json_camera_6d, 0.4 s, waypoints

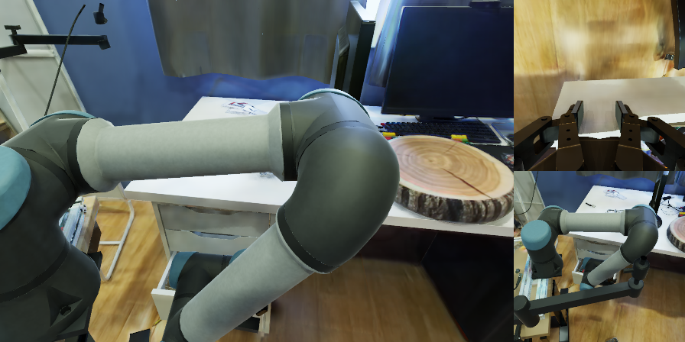R -44 389 776, -10 68 73, -99 -17 3, 40. Camera 490, 1 -82 -57
{"arm": {"position": [-0.044, 0.389, 0.776], "rotation": [-0.139, 0.716, -0.684, -0.986, -0.166, 0.026], "gripper": 0.040}}

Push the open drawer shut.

{"arm": {"position": [-0.040, 0.373, 0.800], "rotation": [-0.140, 0.743, -0.654, -0.987, -0.155, 0.035], "gripper": 0.040}}
